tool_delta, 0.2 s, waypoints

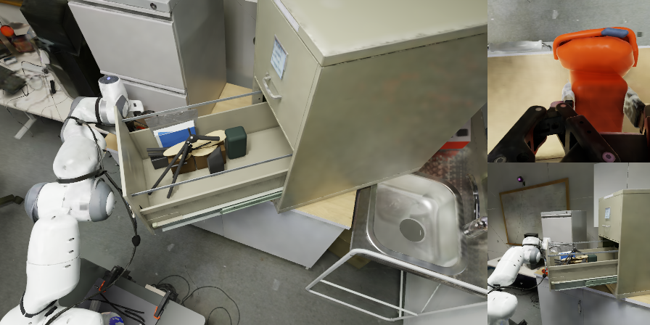R -503 1051 806, -5 100 -3, -91 -3 41, 57. Camera 1115, 1 83 56, 100 -2 0

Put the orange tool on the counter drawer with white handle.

R496497518501498501460
